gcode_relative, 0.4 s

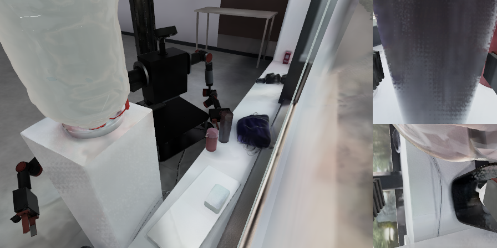R 428 -968 424, 92 -17 -35, -35 -1 -94, 70. L 516 77 470, 82 -56 -14, -56 -83 0, 70. Camera 1113 -736 1239, -61 51 -60, 64 76 0

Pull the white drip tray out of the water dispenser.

T1 G91 G1 X0.0 Y0.0 Z0.0 A0.0 B0.0 C0.0 S69.2
T2 G91 G1 X-14.2 Y9.4 Z2.8
